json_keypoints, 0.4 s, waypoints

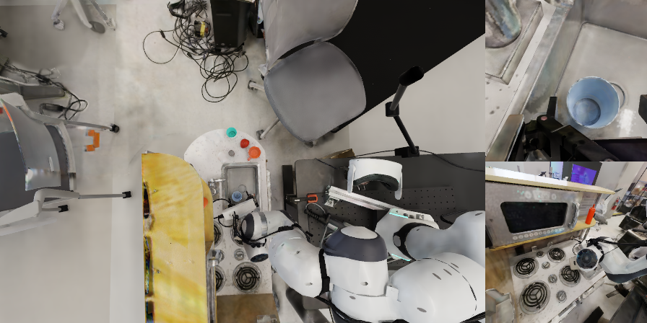R 589 -117 -15, 24 -59 -77, -92 -39 1, 84. Camera 565 -215 1078, 0 -6 -100, -100 0 0
{"arm": {"points": [559.5, -46.4, 77.7, 636.5, -97.2, -15.0, 541.0, -137.7, -14.1]}}

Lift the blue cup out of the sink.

{"arm": {"points": [560.1, -46.5, 76.5, 638.0, -97.4, -15.5, 541.7, -137.3, -15.9]}}
